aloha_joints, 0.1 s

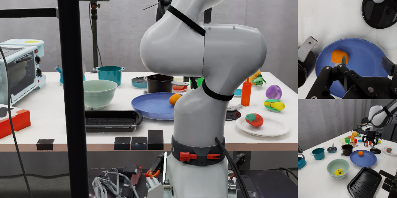R joints -3 15 0 -126 3 142 -110, 559 -35 108, 2 2 -100, -97 -24 -2, 79. Camera -755 99 480, 95 1 -31, 1 -100 0
[-0.060, 0.256, -0.007, -2.196, 0.056, 2.478, -1.922, 0.89]

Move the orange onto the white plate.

[-0.028, 0.387, 0.045, -1.989, -0.002, 2.379, -2.065, 0.89]
